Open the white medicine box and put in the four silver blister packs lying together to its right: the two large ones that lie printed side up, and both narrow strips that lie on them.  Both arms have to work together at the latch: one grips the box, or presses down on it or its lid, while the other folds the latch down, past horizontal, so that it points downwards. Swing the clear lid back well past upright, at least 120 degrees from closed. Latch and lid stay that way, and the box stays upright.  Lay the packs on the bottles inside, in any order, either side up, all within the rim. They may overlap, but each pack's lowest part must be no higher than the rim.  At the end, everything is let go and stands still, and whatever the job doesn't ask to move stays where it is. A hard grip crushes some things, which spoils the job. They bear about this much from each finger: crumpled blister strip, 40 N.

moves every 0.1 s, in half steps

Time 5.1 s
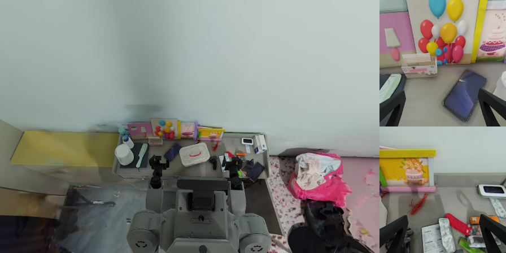C563 R576815355503536593600500497089e568803197 L450814357502537593600503497089e451801197

R479496508496486498487 L523496492499514508486
R460490516491470493487 L542490484500528518486
R450484523489462489479 L554486477500536522479
R457476528491464487487 L546486478502536524488
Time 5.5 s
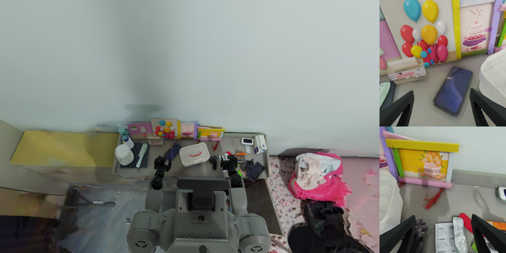C563 R567815357487543589599498516065e577804201 L460812354515538591597513479064e441800196

R457478526491464489479 L548486478502536524479
R451480526491462491487 L550488481502536522487
R455482526491464489479 L552488481500536522479
R459486526491464489487 L552490483500536522488
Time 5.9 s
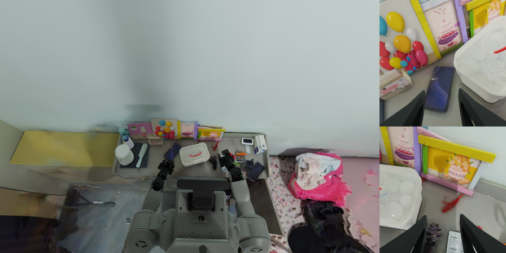C563 R556813361467551580591496541037e592805214 L471811349532542585586525456036e425797199

R457488526491464489483 L553488487502536522483
R459490526491464489491 L551488491504536522491
R459490526493464489489 L555494491502536524489
R461492529493464489495 L557496493504534524495
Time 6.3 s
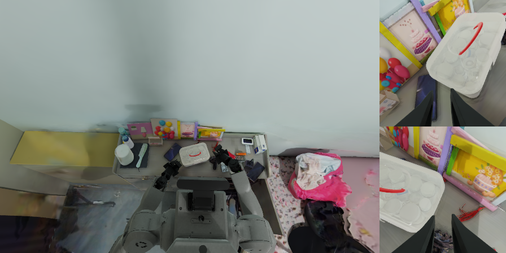C563 R547812365452557567579495561021e605804228 L482810346544547577570535438021e412795206

R461496529491466489491 L558494497504534522491
R461496531491466491494 L558496499504536520494
R465494529493468491493e555468603 L552498503504532520493
R476494526493472491500e548468591 L540498506504526518500
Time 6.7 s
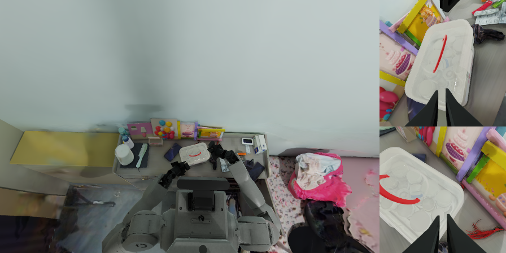C563 R535814368440565547560498580007e614800247 L497811343556553564545545423007e403795221

R484494523495478491500 L532498505503520514500
R498492520499490494500 L515496507503512508500
R497494514500492496494 L511498507501510508494
R490504503496488496494 L514502501501510508494
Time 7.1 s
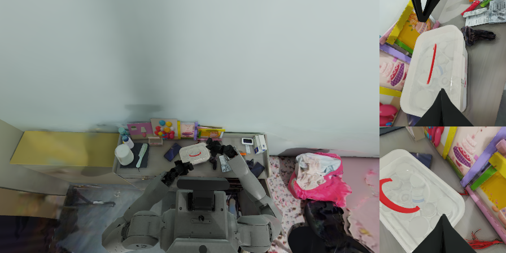C563 R532813371437567539552499586000e618797258 L502811343559556558535547419000e401795229

R488504503496488496500 L514500503501510508500
R497494512500492496500 L510498505501508506500
R501492514500492496500 L508500505501508506500
R497496510500492498500e517482530 L508502505501508506500
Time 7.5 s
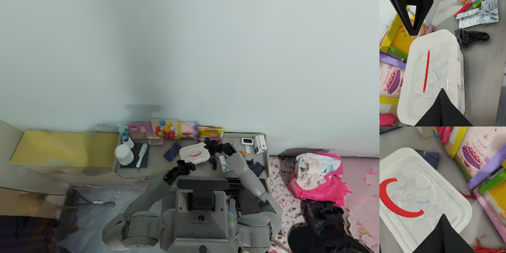C563 R529814372436569533546500589000e619795263 L506811343560558554528548417000e400796234

R497500508498492498500 L510500503501508506500
R501496508498494496500 L508500505501506506500
R505494507 L502498504
R506494505 L495500506
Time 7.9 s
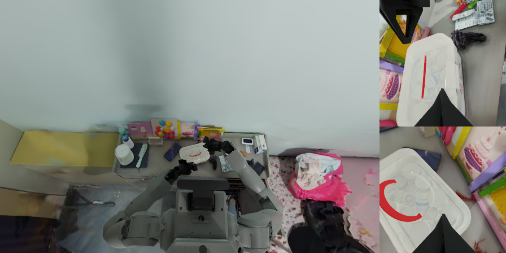C563 R528814373435570530543500590000e620793267 L508811343561560552524549416000e400796238

R506498499 L494502503
R504500496 L494502501
R504500496 L494500503
R506500497 L494500503
R506500499 L496500502
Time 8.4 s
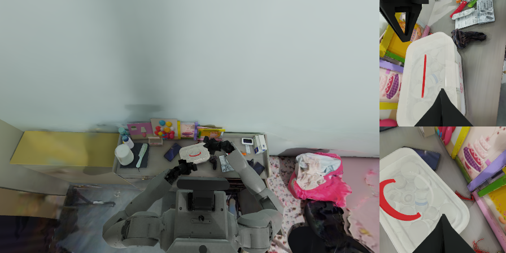C563 R528814373436570530543500590000e620793267 L507811343560560552524549416000e400796238

hold
hold
hold
R494518503 L511512511516500503500
R489536509500498502500 L520522522531500507500
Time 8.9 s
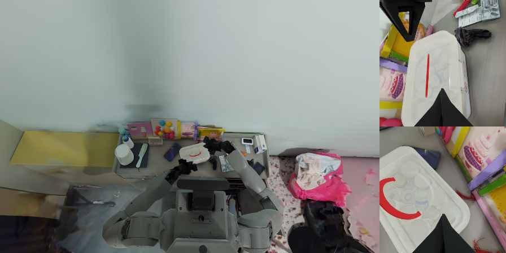C563 R528815373436570530542500591000e620793267 L508812345559557557522557421000e400796238

R489540511 L528532525535500509500
R493536509 L530530527533500509500
R497522506 L529528529533500509500
R500516502 L529526531535500507500
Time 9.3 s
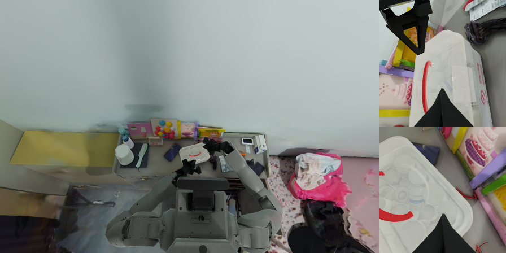C563 R528821375435570529542501591000e619794267 L512818349555547569518574435000e403798237

R502518498 L518530522520500504500
R504522496 L507538511
R504522496 L502534500
R504520496 L501538494
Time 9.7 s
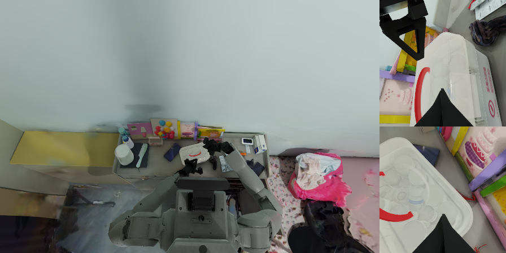C563 R528821375434569530541500591000e619794266 L516821353556539573517581444000e406800238

R503520494e506496501 L499538488
R503520494e508496501 L498538482496498504500
R503520494 L500538474494498503500
R503520494 L503536466490500503500
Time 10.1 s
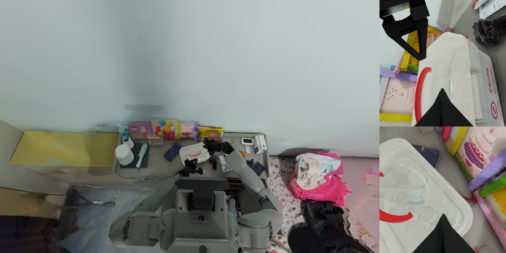C563 R528821375434568531542499591000e620793267 L516821353554536576519583448000e407800236

R503518494 L504536460488502503500
R503520494 L506536456488502503500
R503520494 L508532457490502503500
R503518494 L510530457490502503500
